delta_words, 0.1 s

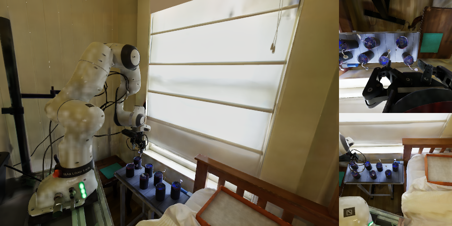R -202 526 946, 0 100 0, -77 -1 64, 88. Camera 556, 2 22 97, 100 -7 0

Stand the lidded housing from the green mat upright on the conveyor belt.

R up 4 near 4 tipaway 0
